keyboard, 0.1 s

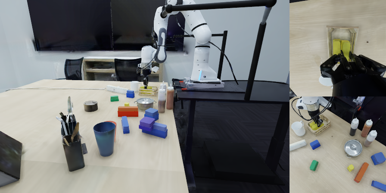R 13 362 1362, 0 100 1, -21 1 -98, 26. Camera 430, 0 31 95, 100 0 0

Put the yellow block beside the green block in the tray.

> z15
